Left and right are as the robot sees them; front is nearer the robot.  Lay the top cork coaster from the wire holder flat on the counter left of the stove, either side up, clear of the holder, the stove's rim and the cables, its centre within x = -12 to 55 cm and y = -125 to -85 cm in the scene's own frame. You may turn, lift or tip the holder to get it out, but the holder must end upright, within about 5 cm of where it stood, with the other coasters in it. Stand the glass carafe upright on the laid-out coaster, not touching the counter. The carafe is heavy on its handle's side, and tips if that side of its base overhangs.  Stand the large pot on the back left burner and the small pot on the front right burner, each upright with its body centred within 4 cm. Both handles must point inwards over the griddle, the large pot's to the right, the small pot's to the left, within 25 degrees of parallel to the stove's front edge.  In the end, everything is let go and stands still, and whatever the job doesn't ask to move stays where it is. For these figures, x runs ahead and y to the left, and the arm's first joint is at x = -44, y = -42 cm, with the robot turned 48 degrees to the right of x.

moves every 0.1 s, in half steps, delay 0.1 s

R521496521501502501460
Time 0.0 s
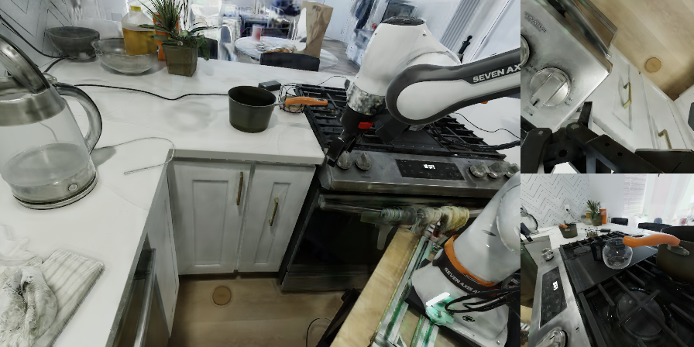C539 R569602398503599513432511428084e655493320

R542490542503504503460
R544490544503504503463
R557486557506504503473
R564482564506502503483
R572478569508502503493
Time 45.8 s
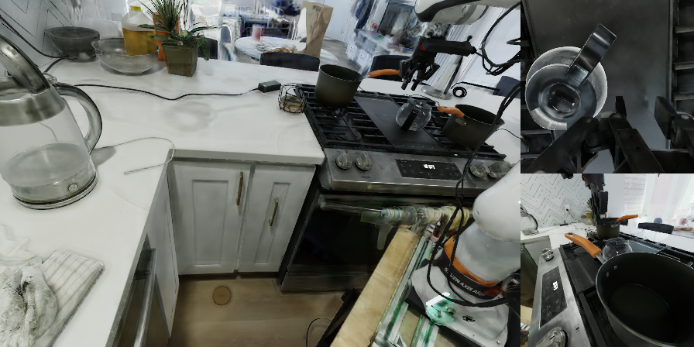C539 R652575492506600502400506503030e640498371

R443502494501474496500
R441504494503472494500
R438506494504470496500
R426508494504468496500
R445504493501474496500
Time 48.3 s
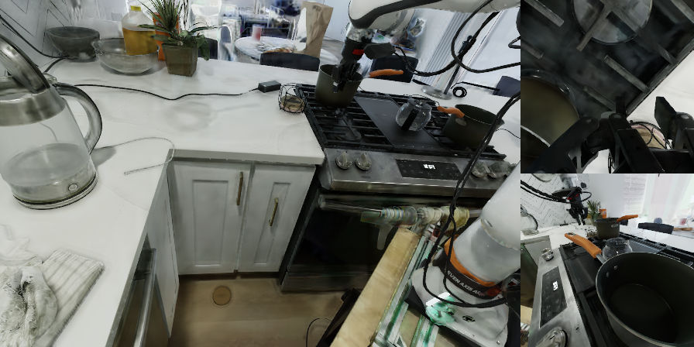C539 R583584487497600507426502432030e628500371

R422516535499474501500
R418518540500472503500
R408518541500468503500
R428516535499476501500
R424518537499474501500
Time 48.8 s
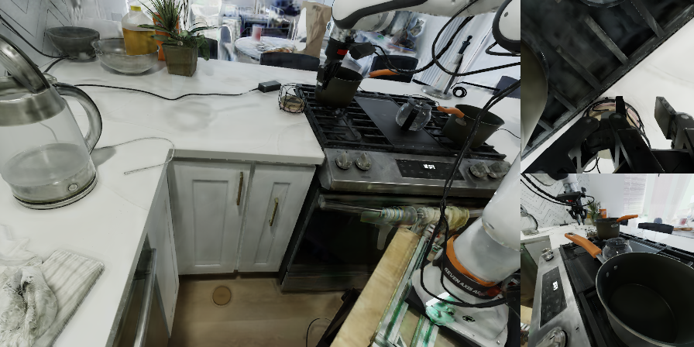C539 R567586490494600508439502421030e622504377

R425518538497474500500
R425518538496474501500
R429518534494476500500
R451514527494482500500
R460512525494484500500
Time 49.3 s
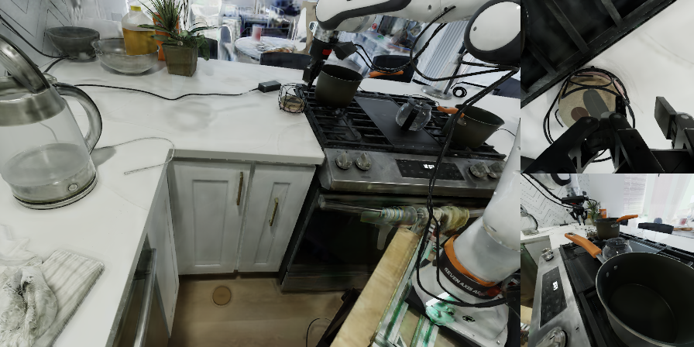C539 R555589494492599507449502414030e618510383

R466510523494486500500
R469508520494486500500
R469508517496486499500
R473508516496488499500
R475510514496490499500
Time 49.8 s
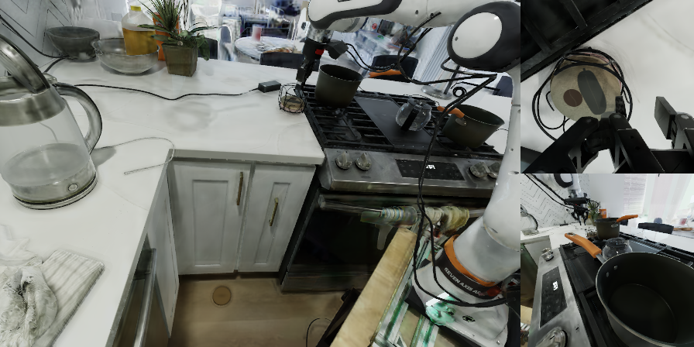C539 R549589496491599507455502411030e615514386

R477510514496490499500
R479510513496490499500
R484508513496490499500
R490508510496492499500
R494506508496494499500
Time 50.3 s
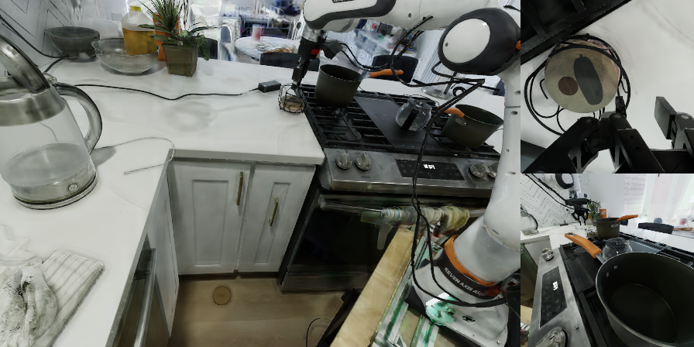C539 R546590497490599506458501409030e613517388

R499506507496496499500
R500506506496496499500
R500506506494496497500
R499504507
R497502508
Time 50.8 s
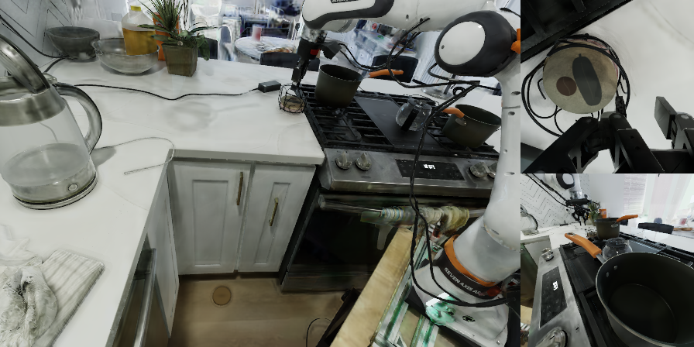C539 R546591497491600504459500409030e612518389

R499498507
R500496506
R501496501
R503496500
R503498497
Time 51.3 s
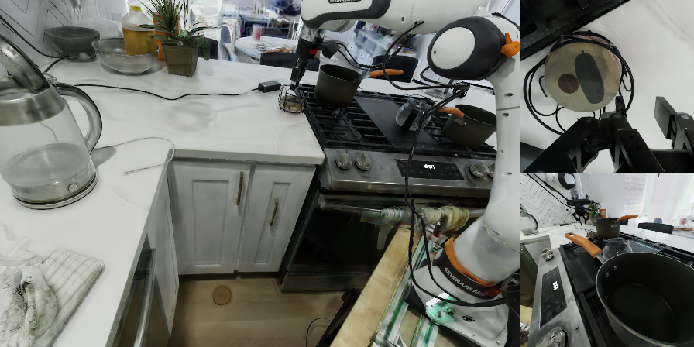C539 R545591498491600504460500408030e612520391

R503500497
R501500496
R501500496
R501500496
R501500496
R503500497
R504518499
R506534500500502500500
R503546500
R497550506
R493552510
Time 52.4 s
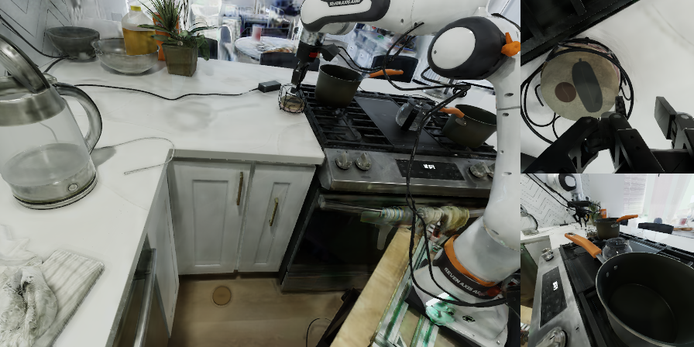C539 R547595497492600502460498409030e612521391

R489552511506502503500
R490538513506502503500
R492522511506502503500
R492510511506500503469
R492502511506500503469
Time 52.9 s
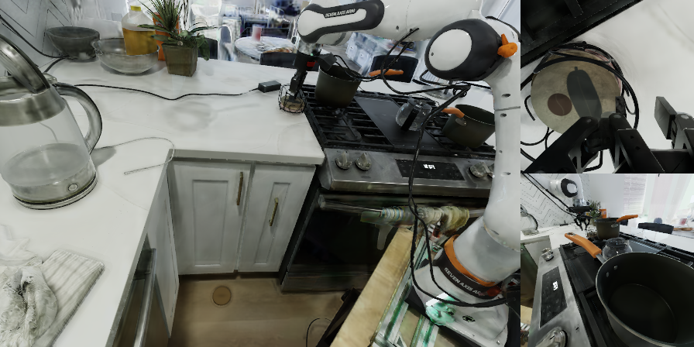C539 R546601497492600502459498409028e612522392

R493502510506500503473
R493502510506500503483
R496504507504500501493
R499504504501502501494
R499504501501500501494
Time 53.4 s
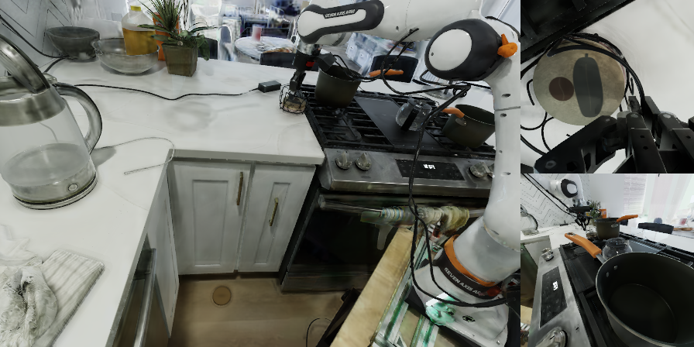C539 R545601498491599504459500409006e612522392

R500504500500500500494
R501504499
R503504497
R503504497
R503504497
R506502492500490500494
R510498487500478500494
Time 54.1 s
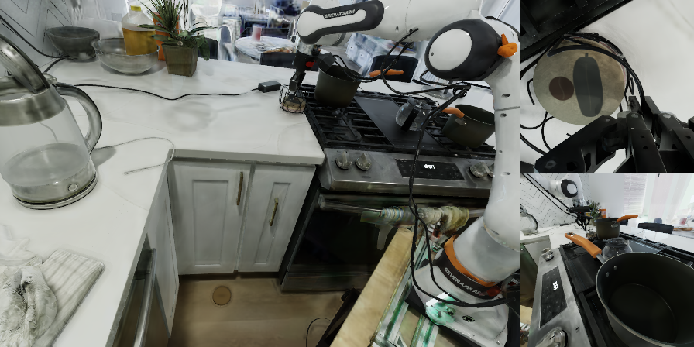C539 R545601499490599504460500408006e612521392

R516496484499462499494
R520494480497452500494
R521494479497446500494
R524494476497444500494
R524494476497442500494
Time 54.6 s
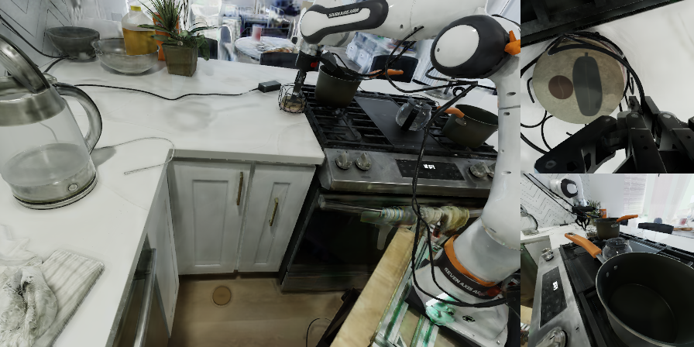C539 R548601498489599503483501401006e614520392

R525494475497442497494
R524494476497442497494
R525494477497442497494
R528494480496442496494
R531494483496442496494
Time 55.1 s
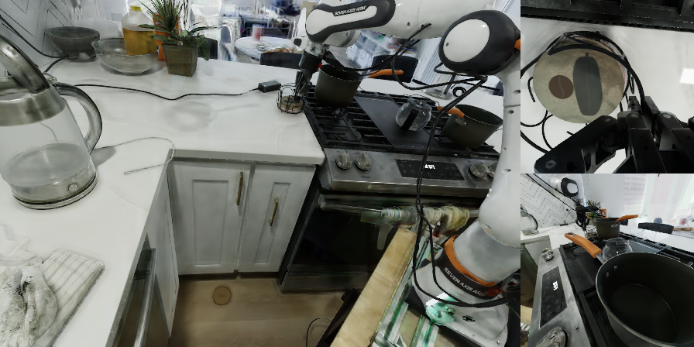C539 R550601496488599500518502402006e617518392

R533494490497440494494
R534494497497440494494
R534494503497440494494
R534494508499444493494
R527494513499460493494
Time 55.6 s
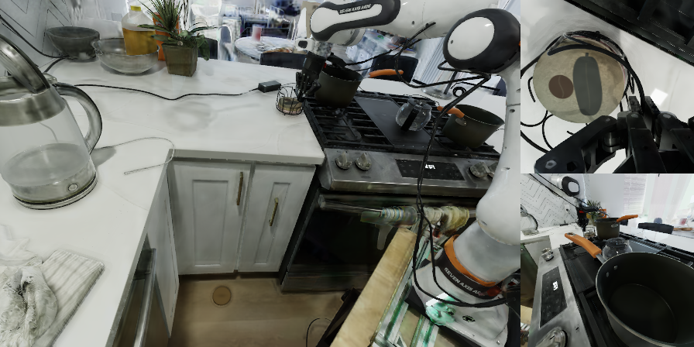C539 R555601494488599495552502415005e619518392

R523496517499464493494
R521498521499464493494
R517498520497470494494
R520500523497470494494
R521502524497468494494
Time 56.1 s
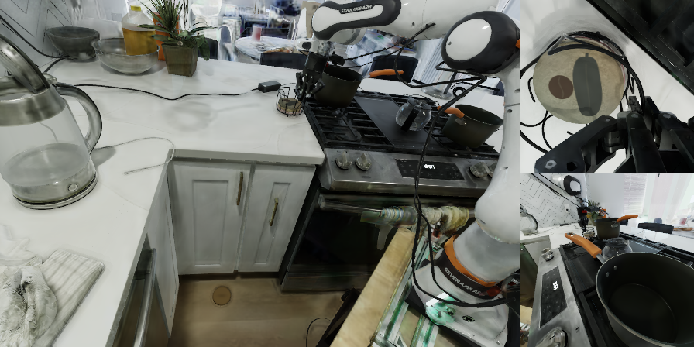C539 R557601495490599494570502429005e620520394

R518502521497476494540
R514502517497484494540
R511500514497492494540
R508494514499496496530
R507486513500498497520
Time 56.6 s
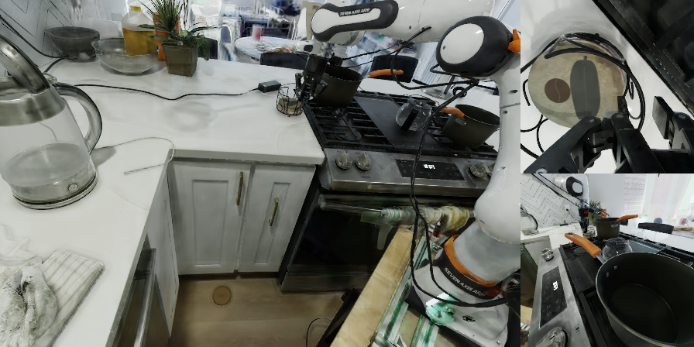C539 R558604496492599492578501437036e620522396

R507482513501498496511
R506482514
R503482514
R500486511
R499492507
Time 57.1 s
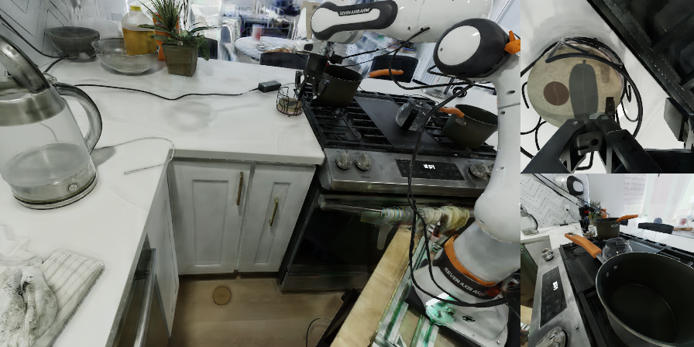C539 R560602497494599492578500438047e619523397

R499496504
hold
hold
hold
hold
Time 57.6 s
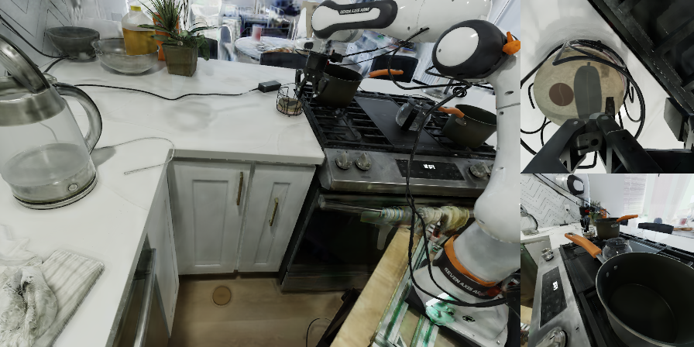C539 R559601498494599492578500438047e619524397

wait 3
R494500494503512500500
R489500492506522500500
R482500487511538500500
R476498484516548501500
R477494477520554500500
R482492473520556500500
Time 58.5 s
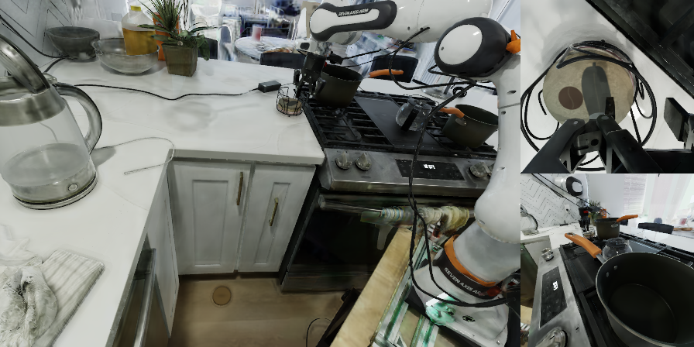C539 R556602498492600496568503426047e619522396

R489490472521558499500
R494492472521558499500
R496492473521558499500
R496494473521560499500
R497492475523560500500
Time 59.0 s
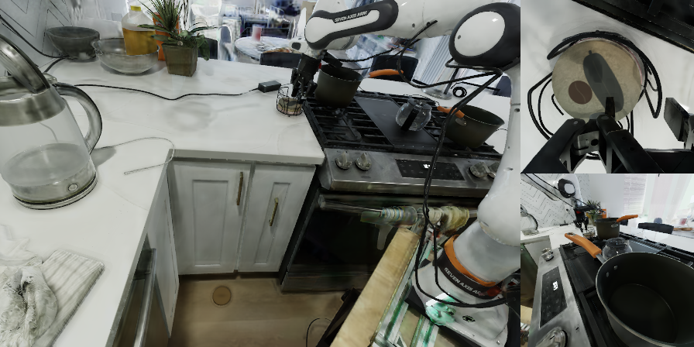C539 R550602495493599510537512408047e617515388

R494492475523560500500
R494492475523560500500
R494492477523558500500
R499506490531548503500
R503518503535536504500
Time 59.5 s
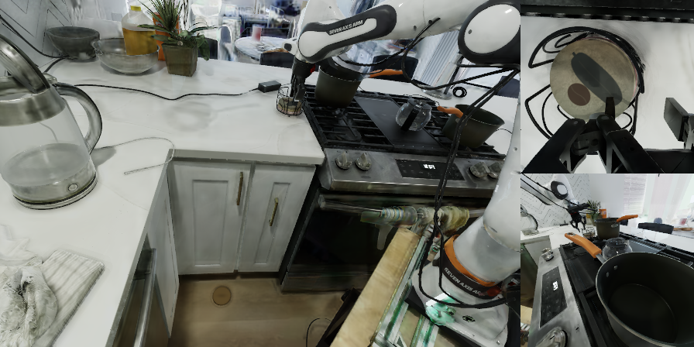C539 R546602492501597524505524403047e614511382

R510520504530524504500
R516522504524516504500
R517516506521510504500
R516510507520508503500
R513508504518506504500
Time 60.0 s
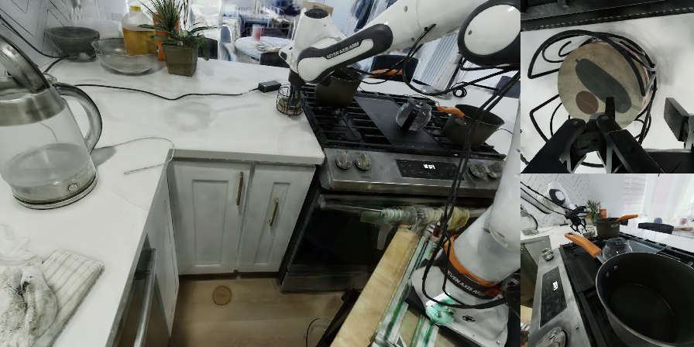C539 R546607495503593538497538407047e612510380

R510504501514504503500
R508504500510504504500
R508506500507504504500
R507508504507504504500
R507508504507504504500
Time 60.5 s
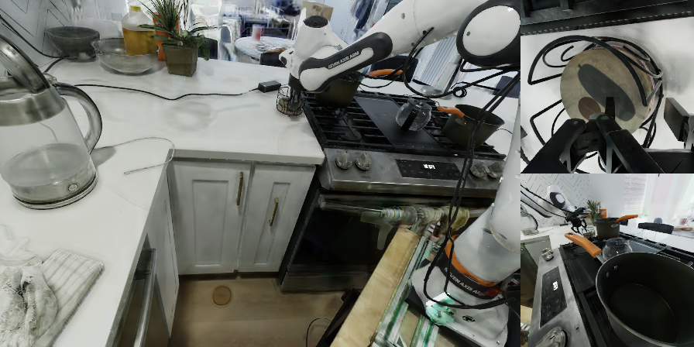C539 R546609496504591541497541409047e612511380

R504506501504504504500
R503504500504504504500
R501502501504504504500
R501500501504504504500
R501500501504504504500
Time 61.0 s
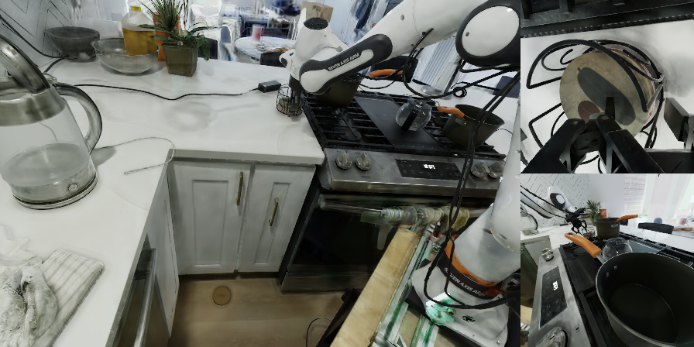C539 R547610497504591542497542409047e612511380

R501500499504502504500
hold
R503498497
R503496497
R503494497
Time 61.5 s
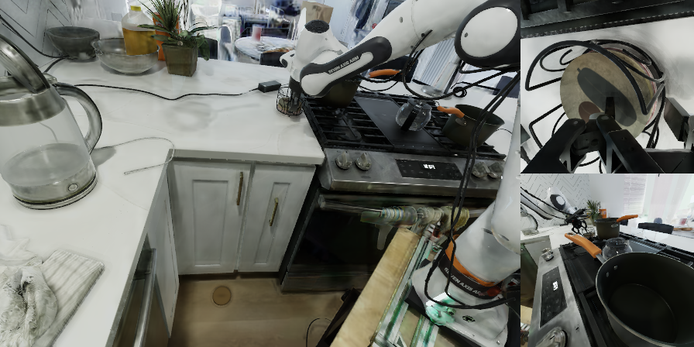C539 R547611497503590544495544410047e611511380

R503494497
R503494497
R503496497
hold
hold
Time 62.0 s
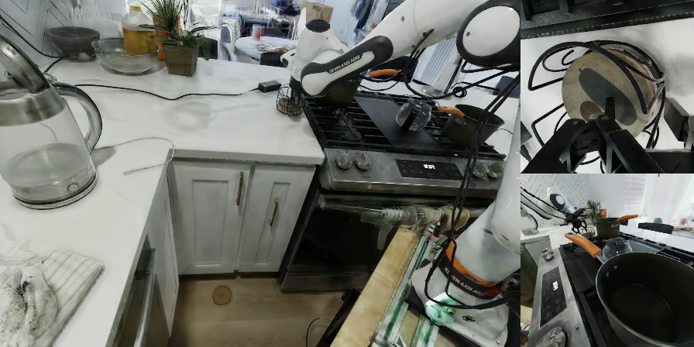C539 R547610497503590544495544410047e612510379

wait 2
R501502507
R503502517500502500500
R503502520
R501502524
R497502523
R496504521
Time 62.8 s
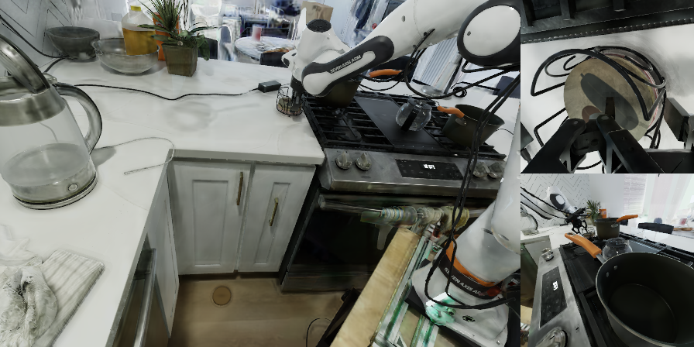C539 R548610497503590544494544410047e612510379

R493518518
R493530516
R493530516
R493526516
R493518518
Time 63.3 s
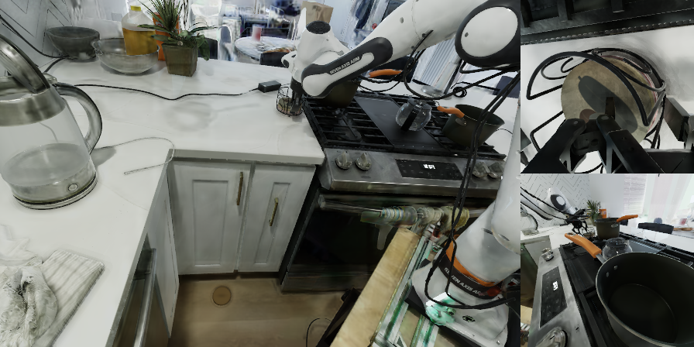C539 R548611497503590543494544410047e612510380

R493512518
R493508518500500500460
R492506517500500500460
R493502516500500500460
R496502510499500499466
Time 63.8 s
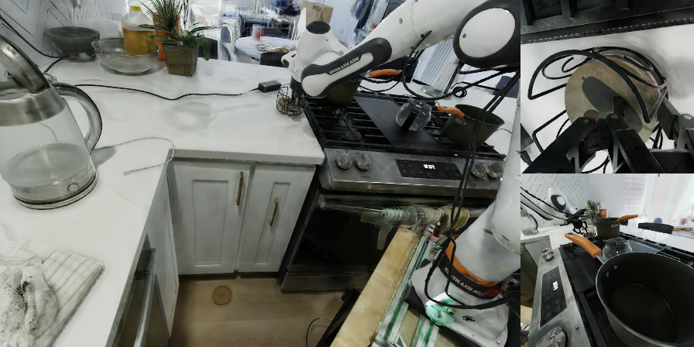C539 R548610499503590544494545411031e611511380

R499500504497500500471
R501494501496500499473
R503484500496500499474
R504474499494502497476
R506460494494500497477
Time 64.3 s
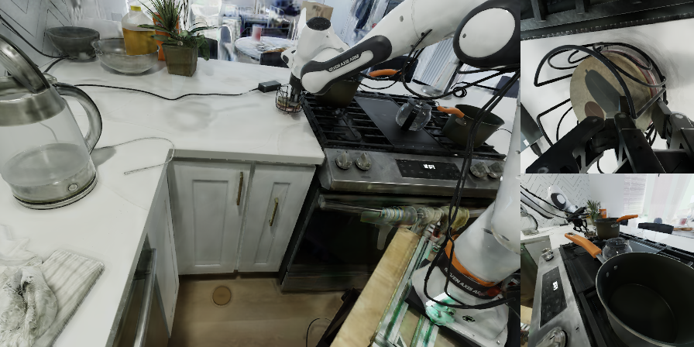C539 R547607501502589546494546412021e612511380

R507446490493500496479
R507430487492500497481
R506418483492498497483
R504402479492498497485
R503390475490498499486
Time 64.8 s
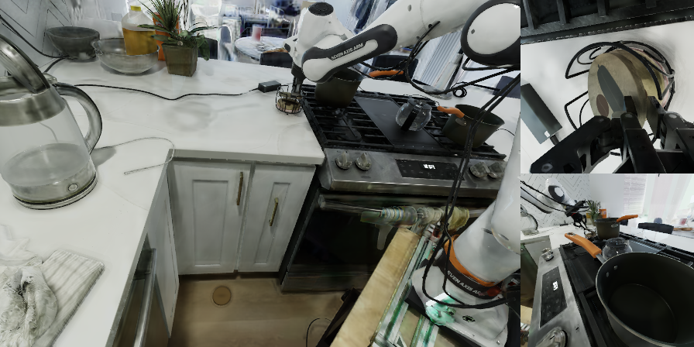C539 R547597502503588547493547412014e613509378

R503382472490496499487
R501376470492496500487
R501412473492496500490
R501450476490496499490
R500484480490496499490
